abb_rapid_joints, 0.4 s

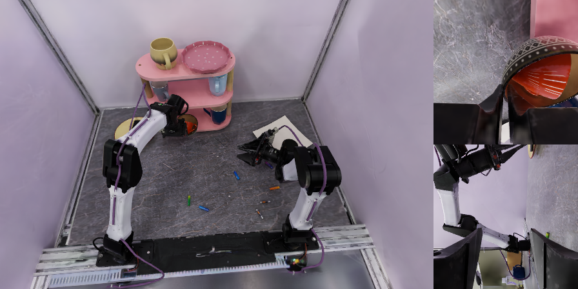R joints -3 105 28 73 -62 87, 330 -153 142, 50 87 -1, -2 0 -100, 61. L joints -25 127 114 -59 -8 -108, 466 83 100, 33 0 -95, 94 -9 32, 4. Camera -176 -25 925, 57 -3 -82, -7 -100 -1
T_ROB_R: MoveAbsJ [-3.2,104.9,28.4,72.7,-62.4,87.3], vmax, fine, tool0;
T_ROB_R: g_MoveTo 60.9;
T_ROB_L: MoveAbsJ [-24.5,126.8,114.0,-59.5,-8.0,-108.0], vmax, fine, tool0;
T_ROB_L: g_MoveTo 4.4;

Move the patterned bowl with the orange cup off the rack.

T_ROB_R: g_MoveTo 62.0;
T_ROB_L: MoveAbsJ [-23.2,117.8,107.5,-70.9,-1.1,-90.4], vmax, fine, tool0;
T_ROB_L: g_MoveTo 0.0;
